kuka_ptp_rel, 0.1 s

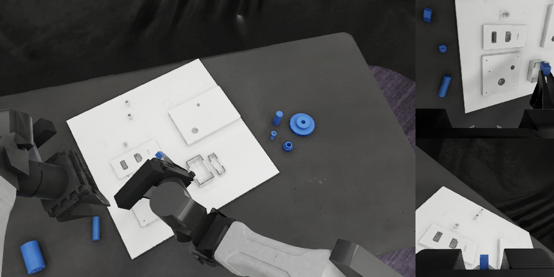R joints 41 108 58 31 27 -22, 436 5 94, 93 21 -30, 34 -80 49, 10. L joints -4 117 110 -78 23 -19, 362 144 142, 5 -39 -92, 23 -89 39, 29. Camera 159 -2 780, 40 -13 -91, -29 -96 1

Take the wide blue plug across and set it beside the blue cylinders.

R: PTP_REL {A1 3.87, A2 0.00, A3 -0.60, A4 0.87, A5 2.63, A6 -1.52}
R: GRIP(0.4)
L: PTP_REL {A1 0.66, A2 -3.66, A3 -4.07, A4 4.34, A5 1.67, A6 -4.12}
L: GRIP(28.9)
